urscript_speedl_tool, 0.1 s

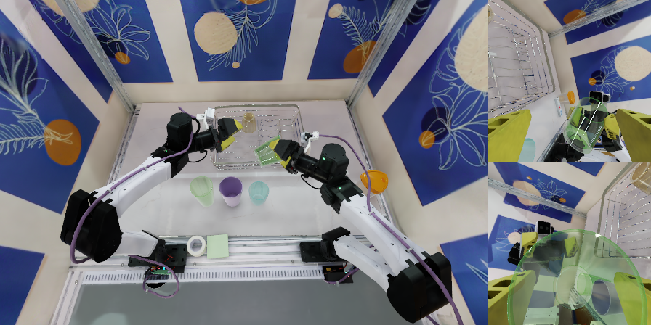R 94 584 393, -80 13 58, 29 94 19, 80. L -34 571 453, 89 18 41, 29 -94 -21, 93. Camera 854, -1 86 51, 100 1 0

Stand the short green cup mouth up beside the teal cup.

speedl(in_tool([-0.032, 0.082, -0.045, -0.30, -0.12, -0.54]), a=5) # right
rq_move(149) # right
speedl(in_tool([0.081, -0.053, 0.080, 0.37, -0.02, 0.46]), a=5) # left
rq_move(0) # left
